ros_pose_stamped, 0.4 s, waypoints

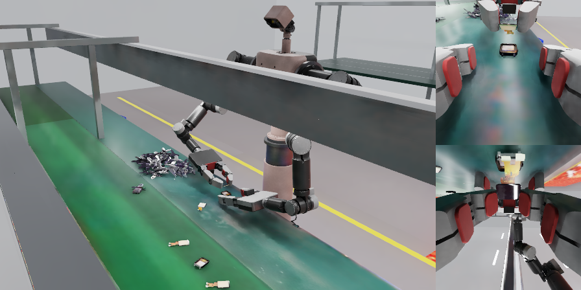R 313 11 60, -7 97 -25, -100 -6 3, 30. L 308 60 21, 8 -95 -30, -100 -8 -2, 106. Base. Camera 1099 1448 855, -43 -83 -34, -89 46 0
right_pose: {position: {x: 0.3127, y: 0.0110, z: 0.0604}, orientation: {x: -0.569, y: 0.548, z: 0.454, w: 0.412}}
right_gripper: {position: 0.0297}
left_pose: {position: {x: 0.3079, y: 0.0605, z: 0.0212}, orientation: {x: 0.588, y: -0.552, z: 0.438, w: 0.398}}
left_gripper: {position: 0.1060}
base: {forward: 0.0000, left: 0.0000, turn_left: 0.000}

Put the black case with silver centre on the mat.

right_pose: {position: {x: 0.3127, y: 0.0131, z: 0.0563}, orientation: {x: -0.569, y: 0.549, z: 0.454, w: 0.411}}
right_gripper: {position: 0.0294}
left_pose: {position: {x: 0.3101, y: 0.0465, z: 0.0412}, orientation: {x: 0.573, y: -0.552, z: 0.451, w: 0.405}}
left_gripper: {position: 0.1056}
